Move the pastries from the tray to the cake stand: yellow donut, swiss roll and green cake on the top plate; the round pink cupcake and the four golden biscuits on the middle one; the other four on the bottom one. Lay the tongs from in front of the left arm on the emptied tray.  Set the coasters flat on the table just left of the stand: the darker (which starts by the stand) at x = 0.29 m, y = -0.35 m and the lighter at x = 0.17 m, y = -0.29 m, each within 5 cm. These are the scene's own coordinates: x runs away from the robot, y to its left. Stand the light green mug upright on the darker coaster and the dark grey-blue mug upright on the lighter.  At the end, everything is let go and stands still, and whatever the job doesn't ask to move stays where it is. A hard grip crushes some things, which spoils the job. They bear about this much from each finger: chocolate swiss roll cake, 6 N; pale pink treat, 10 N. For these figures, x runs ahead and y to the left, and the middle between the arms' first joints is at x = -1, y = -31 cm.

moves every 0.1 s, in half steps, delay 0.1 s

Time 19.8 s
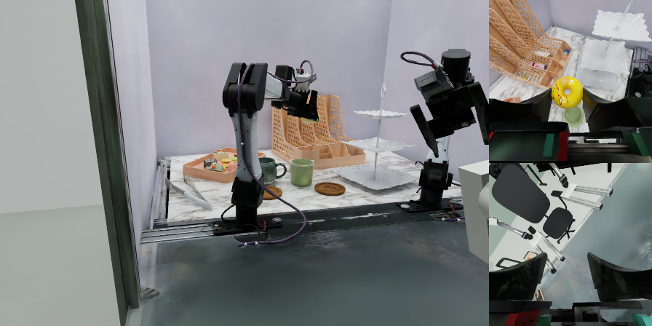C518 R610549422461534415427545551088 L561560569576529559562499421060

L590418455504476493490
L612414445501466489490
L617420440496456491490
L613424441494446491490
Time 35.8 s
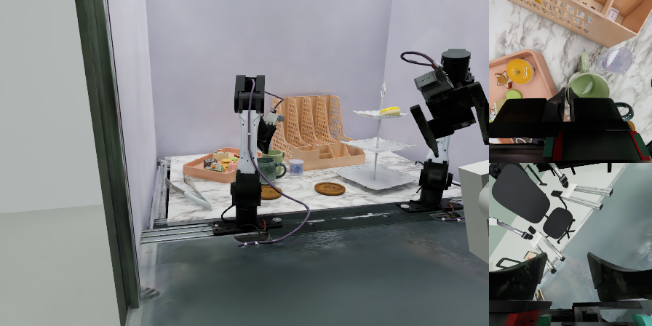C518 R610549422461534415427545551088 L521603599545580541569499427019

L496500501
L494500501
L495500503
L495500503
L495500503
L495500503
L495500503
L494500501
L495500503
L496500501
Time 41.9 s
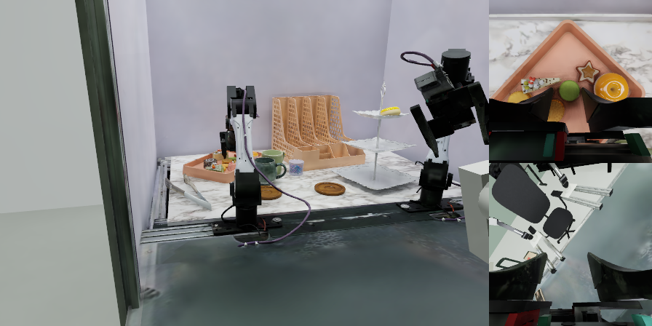C518 R610549422461534415427545551088 L484615623482563575597499523062

L504506501
L504506501
L504502501
L504502501
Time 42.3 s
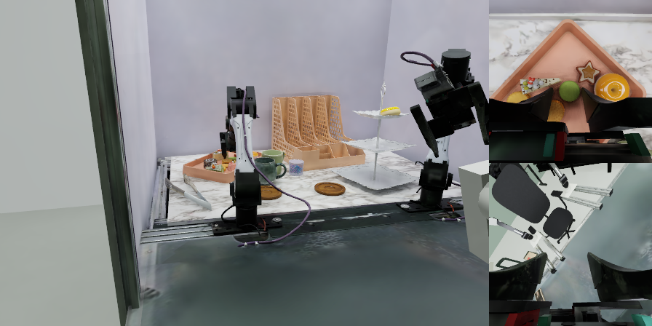C518 R610549422461534415427545551088 L484616623482563575597499524062

L504502499
hold
hold
hold
hold
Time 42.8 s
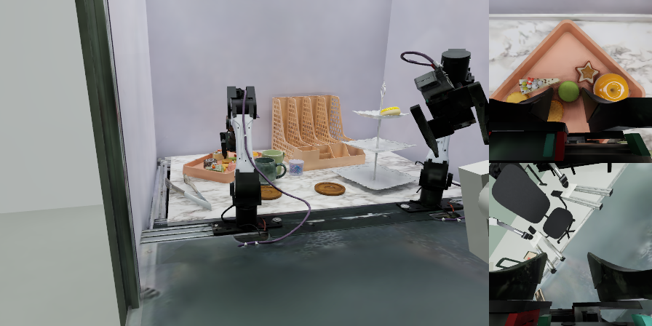C518 R610549422461534415427545551088 L484616623482563576597499523062

hold
L500502498500502500461
L500502500500502500461
L500502498500502500471
L500502498498502500481
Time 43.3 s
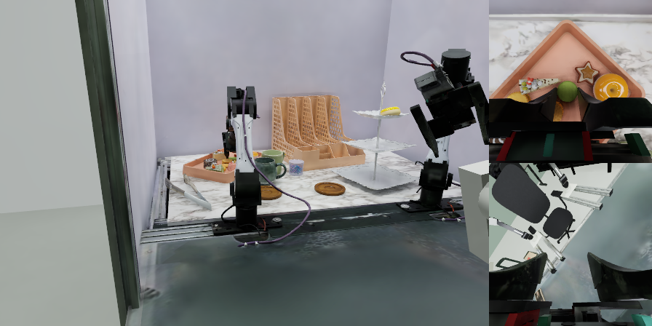C518 R610549422461534415427545551088 L484616623482563576597499523043

L500502498500500498481
L500502498498500499481
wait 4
L498420507513500501490
L498336517525500502490
L502312500523502501490
L507290488521504501490
L527278467527516500490
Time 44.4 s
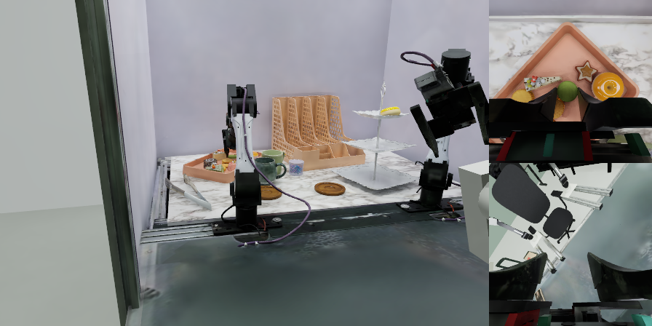C518 R610549422461534415427545551088 L484612622482564575597499523043

L544286446529528499490
L576316417529542499490
L600348397524554498490
L631398389522562499490
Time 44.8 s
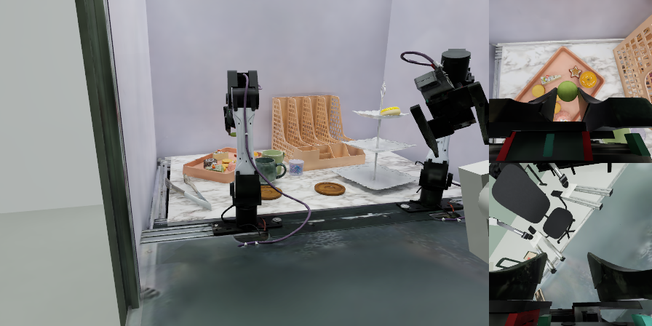C518 R610549422461534415427545551088 L488585616489556582599496516043

L651430394524566496490
L665470399524566496490
L669486408528564495490
L667486417533562494490
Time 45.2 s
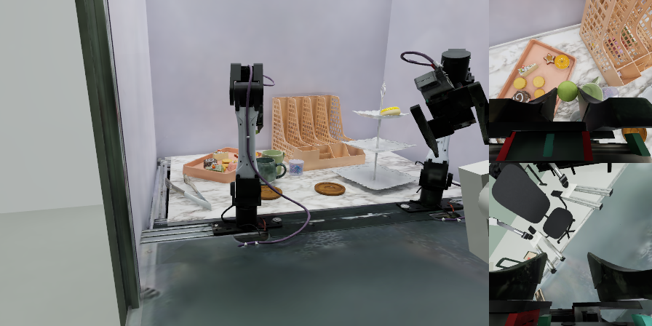C518 R610549422461534415427545551088 L510580595518554583598492484043

L666482422537560491490
L663470424541558490490
L663464426542556487490
L665480426538554486490
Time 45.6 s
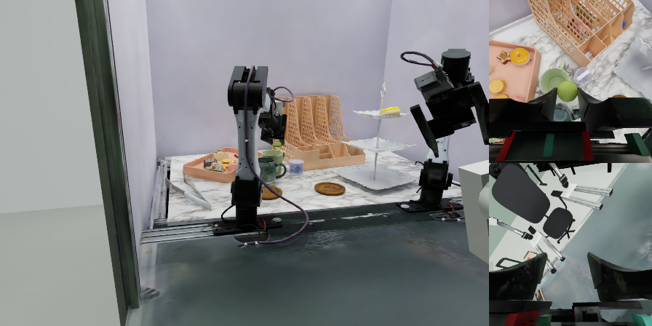C518 R610549422461534415427545551088 L535588580543549576589489456043

L665500426534554487490
L664500422533554485490
L662492421535554485490
L652496425537550483490
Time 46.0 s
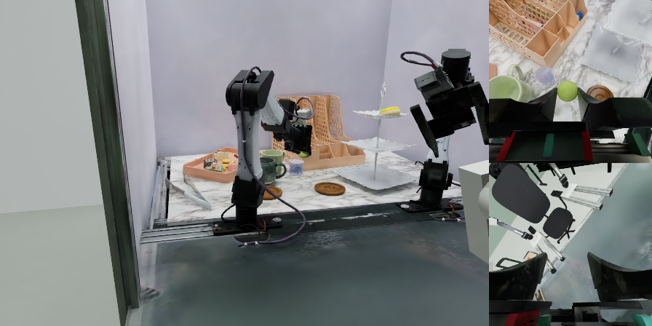C518 R610549422461534415427545551088 L559595565564543564573490433043

L643500427536548481490
L631490455536540479490
L625474481537532476490
L620458518533522477490
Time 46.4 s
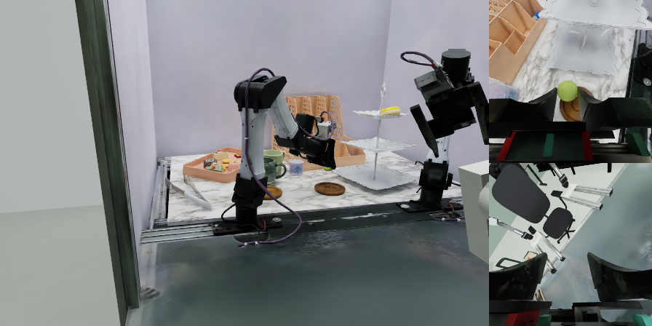C518 R610549422461534415427545551088 L579604552579537549555492417043

L618446543532514478490
L616438562530506478490
L609442566526502479490
L586464555521500484490
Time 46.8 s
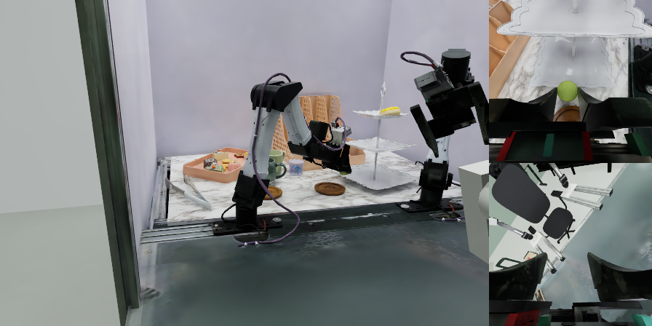C518 R610549422461534415427545551088 L595607556584531544548495412043

L569480545517498485490
L550488535516498488490
L543488531515498486490
L532490521514498488490
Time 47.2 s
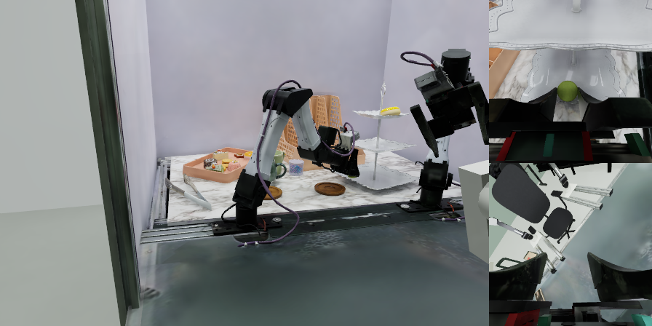C518 R610549422461534415427545551088 L603612560584530544548496412043

L522500513510498491490
L514496507509500494490
L510492506507500494490
L506492507505498497490
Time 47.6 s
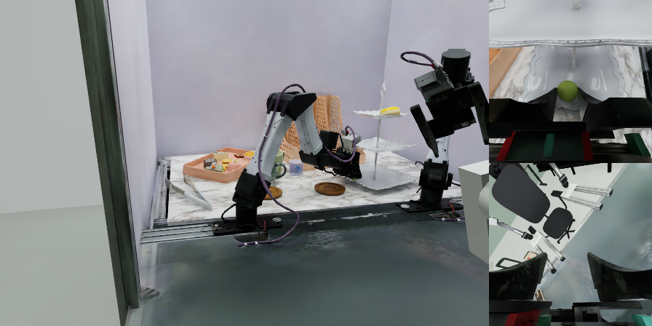C518 R610549422461534415427545551088 L606614561585527545547497412043

L505492505
L505492505
L505492505
L505492505
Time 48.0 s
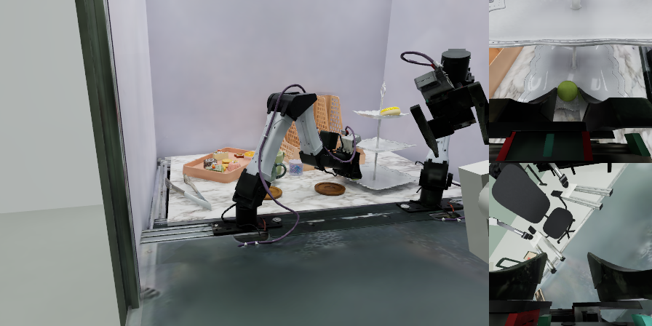C518 R610549422461534415427545551088 L606614561585526545547497412043

L505490503
L505490503
L503490503
L503490503
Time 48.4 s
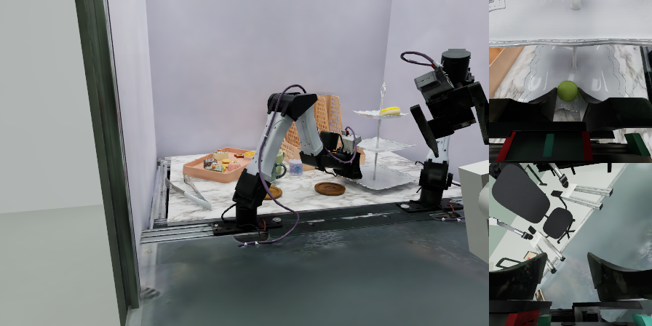C518 R610549422461534415427545551088 L606614562585526546548498412043

L503490503
L503492503
L503492503
L503492503
L503492503502502500514
L503492503502502500513
L502492501502500500512
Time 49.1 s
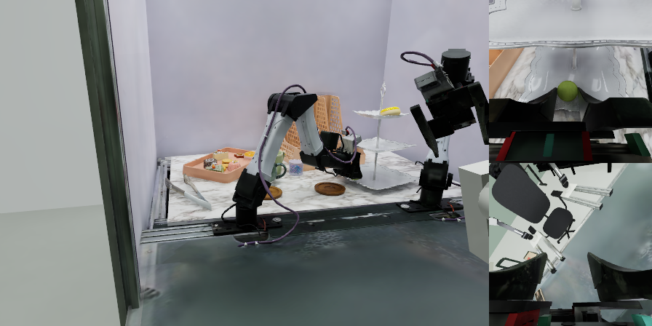C518 R610549422461534415427545551088 L606614562585525546548498412049

hold
hold
hold
hold
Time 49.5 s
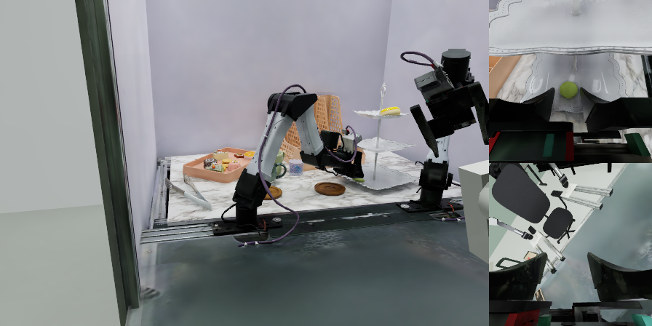C518 R610549422461534415427545551088 L607613562585525546548499412055

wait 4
L490458494504500493524
L481416490511502487524
L467404482511502487517
L455400478512500489500
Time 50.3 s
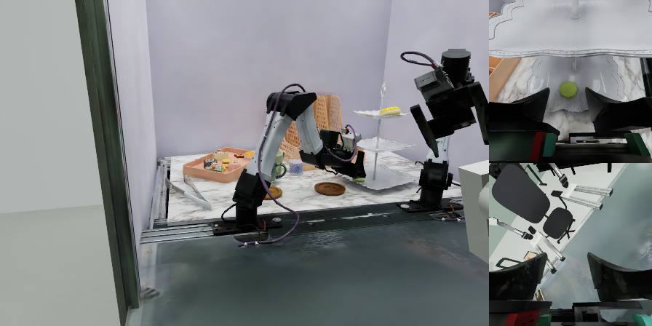C518 R610549422461534415427545551088 L606610561585523547548499412079

L436424468507502494500
L420458458
L390486464495502505500
L375492478494500508500
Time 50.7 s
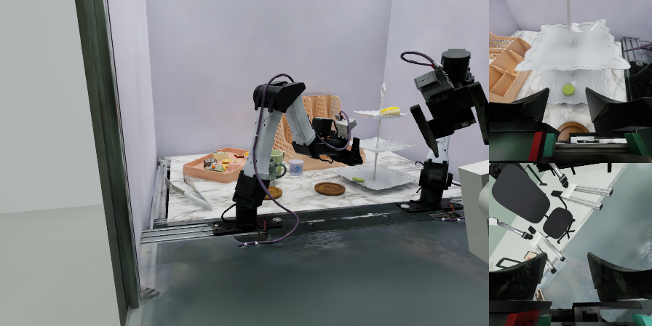C518 R610549422461534415427545551088 L600597557587516547548502412079

L375484527496500507500
L381478567496502509500
L380482596494504510500
L378484607491508513500
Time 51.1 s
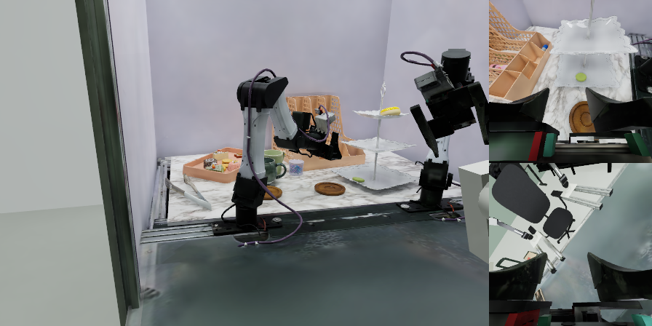C518 R610549422461534415427545551088 L578593563584519551552502415079

L380474606492510510500
L381478602490514511500
L382492595486514512500
L381498594484514510500
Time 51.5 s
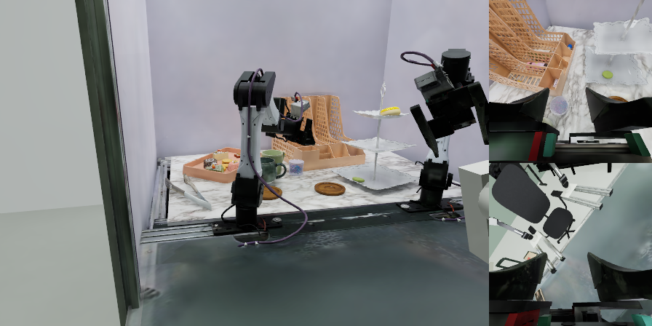C518 R610549422461534415427545551088 L558584584581522555555506416079

L381498592484514508500
L381494592484512508500
L380498590483512506500
L381504585483512504500
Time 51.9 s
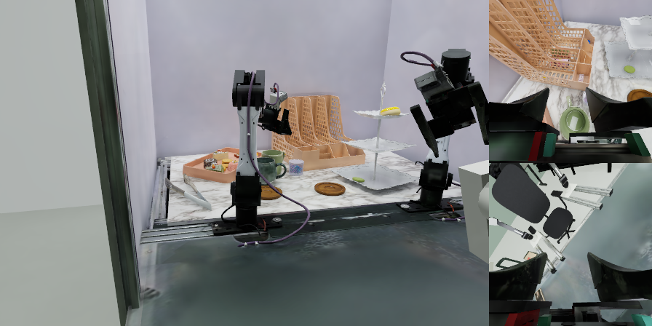C518 R610549422461534415427545551088 L540579602580525554555507417079

L387528578480510503500
L392552572478510503500
L407580558478508501500
L421596547479508499500
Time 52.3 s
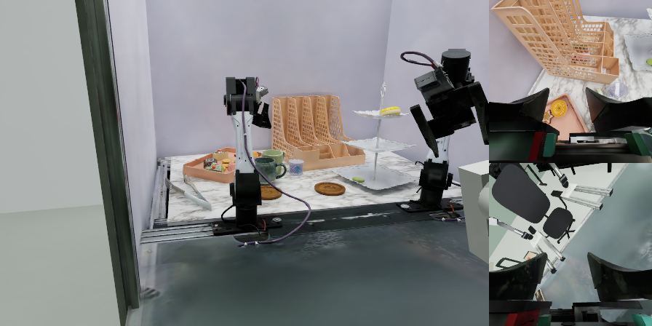C518 R610549422461534415427545551088 L519577623578530555554510417079

L441600527479508497500
L453588518483508496500
L470576503484508494500
L481568488484508492500
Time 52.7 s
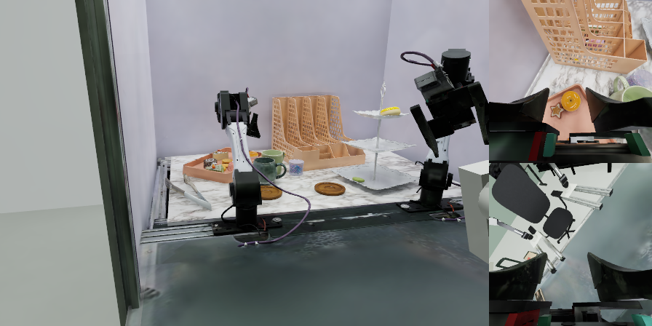C518 R610549422461534415427545551088 L509591631577535553554507416079

L489546482485506491500
L494528483490506492500
L495514487492506492500
L495508487494506491500
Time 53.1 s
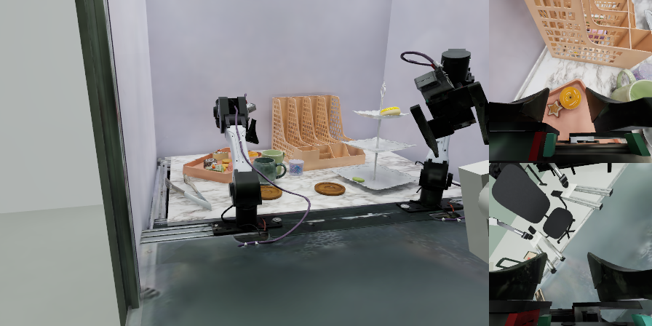C518 R610549422461534415427545551088 L508597630578537550553503415079

L495508489494504491500
L495512487494504491500
L495514489494504491500
L496514491492502494500
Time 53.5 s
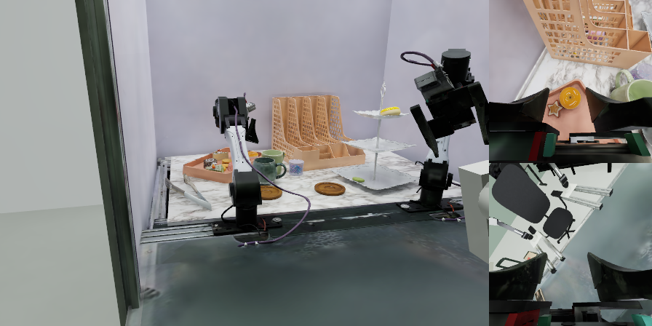C518 R610549422461534415427545551088 L508596630579536549552502415079

L498514492493502496500
L503508495
L504496499
L503486503
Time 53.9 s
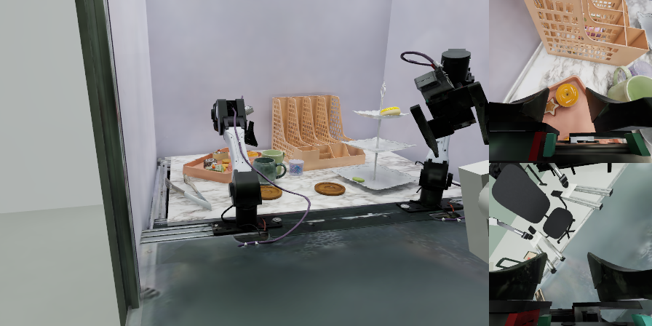C518 R610549422461534415427545551088 L507600628581536547552496414079

L501484506507500502500
L501486504
L501490504
L501490504
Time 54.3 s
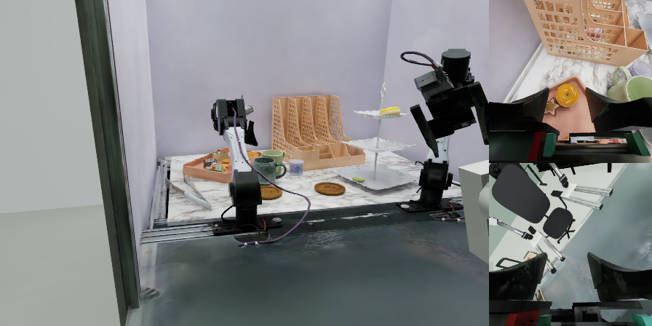C518 R610549422461534415427545551088 L507599629581536547551497414079

L503490503
L501490504
L500492502
L500492500
L500494500
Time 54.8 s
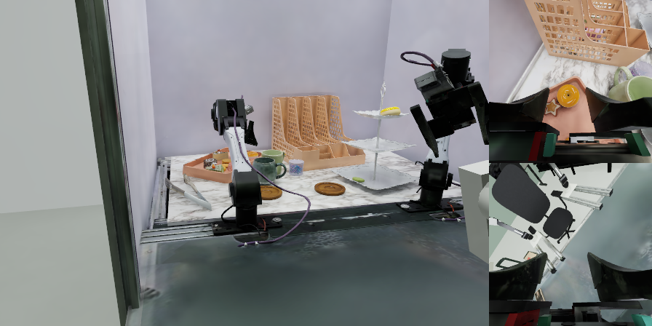C518 R610549422461534415427545551088 L507599629580536547551498414079

L500494498
L500496498
L500496498
L500508498
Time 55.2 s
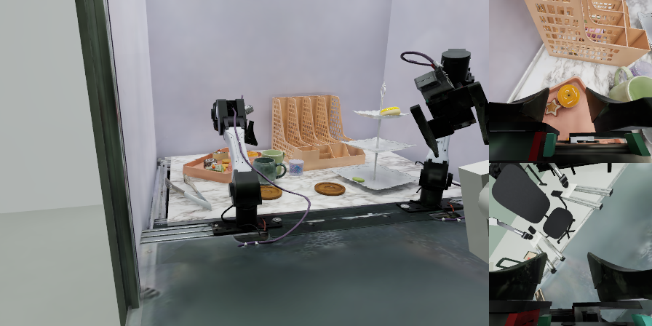C518 R610549422461534415427545551088 L507599629580535548551499414079

L500518498
L500548498
L500574500
L499578502
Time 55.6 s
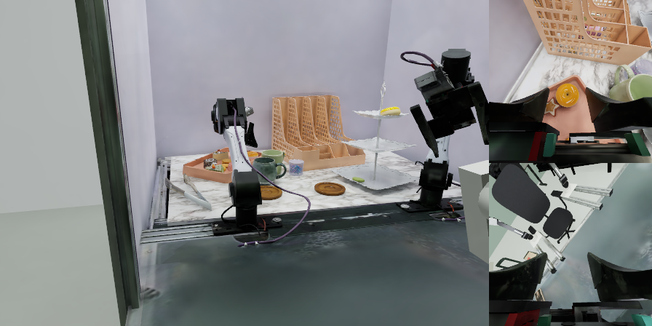C518 R610549422461534415427545551088 L507602628581536547551498414079

L498572507
L497550511
L497544511
L498540507
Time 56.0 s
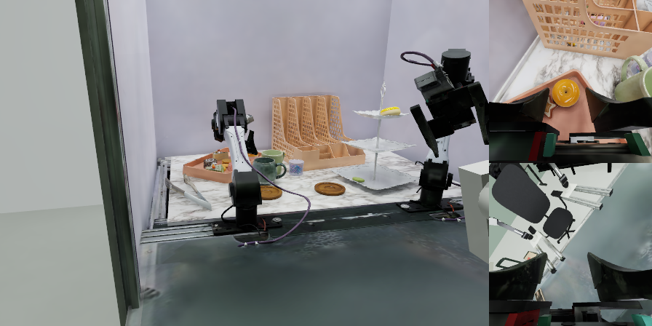C518 R610549422461534415427545551088 L507609628580535548551500414079

L499540504
L498542500494498500500
L498542499492498500500
L500544498492498500500
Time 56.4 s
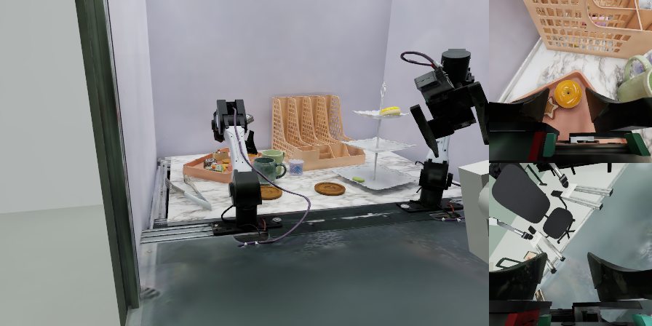C518 R610549422461534415427545551088 L507608629580534549551502414079

L500542498491498498500
L500542498491498498500
L500540498491498498500
L499536496492498500500
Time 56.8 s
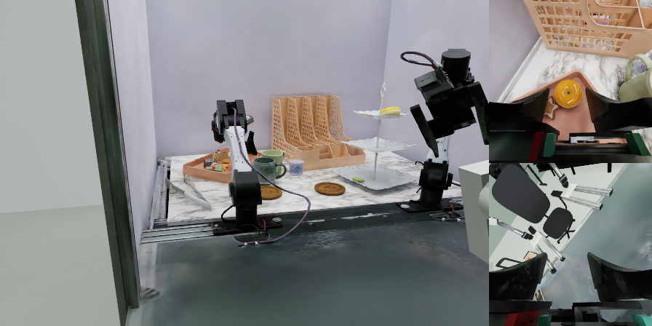C518 R610549422461534415427545551088 L507610629580534549551502414079

L499522496494498500500
L500504498
hold
hold
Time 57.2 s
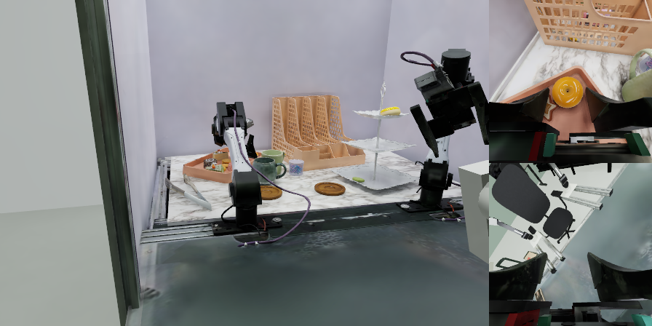C518 R610549422461534415427545551088 L507613629580535549551501414079

hold
hold
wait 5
L500496498496500501465
L501488498496500501465
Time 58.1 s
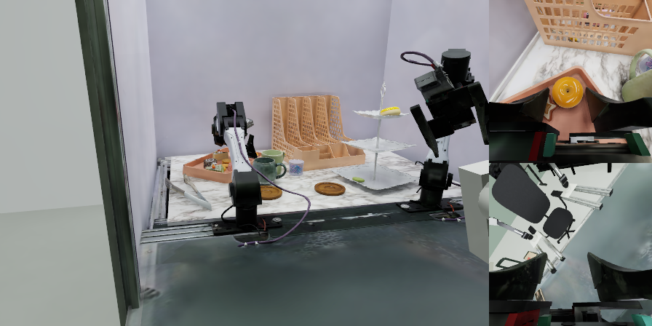C518 R610549422461534415427545551088 L507613629580535549552501414079

L501486496496500499474
L501484498498500499486
L502482501502502500486
L502482501502502500486
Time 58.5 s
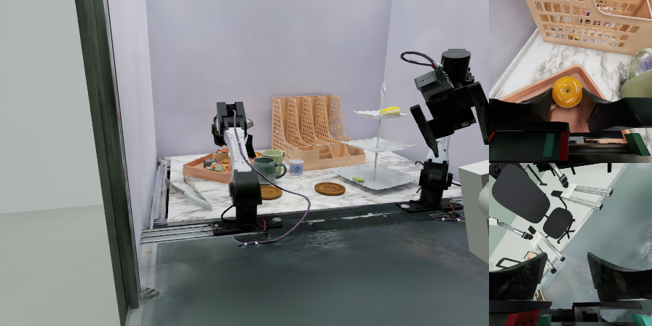C518 R610549422461534415427545551088 L506614629580536549552499415059

L502482501
L502482501
L502482501
L500482502
L501484504
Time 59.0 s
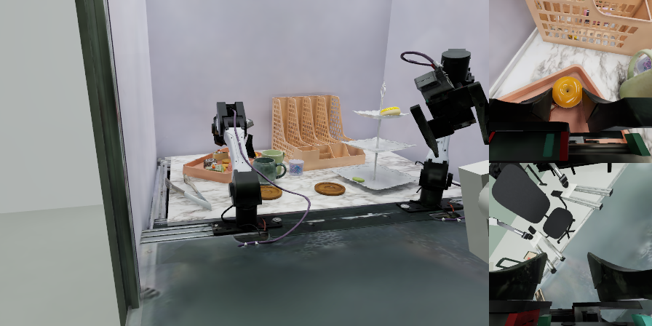C518 R610549422461534415427545551088 L507614628580537548553497415059

L501484506506502500490
L500484508506502500490
L500484508508502500490
L500486508508502500490
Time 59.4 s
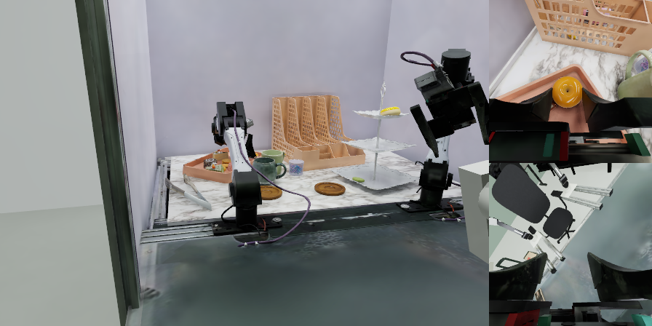C518 R610549422461534415427545551088 L507614628580537547553496415059

L500490508508502500490
L500490508508502500490
L500492506508502500490
L501492506506502500490
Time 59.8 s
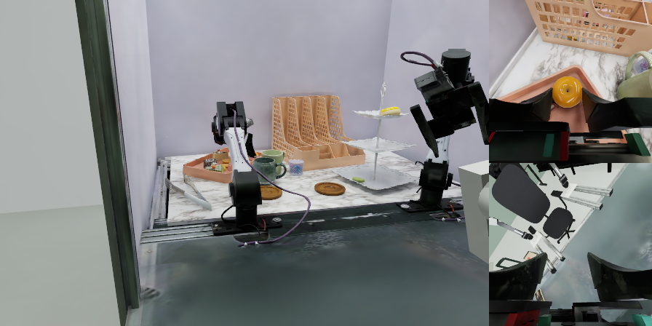C518 R610549422461534415427545551088 L507613628580537548553496415059

L501494504
L502496501
L502496500
hold
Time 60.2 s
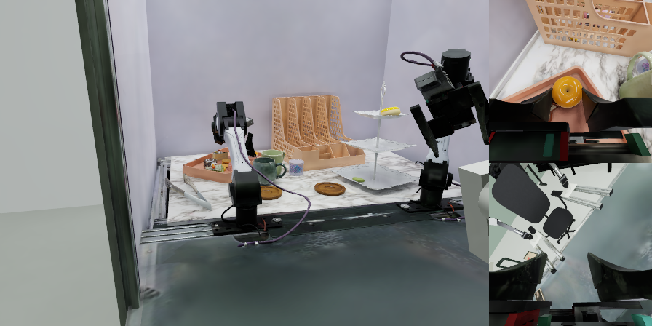C518 R610549422461534415427545551088 L506612629580536548552498415059

hold
hold
L501422504513500501490
L499342511526500504490
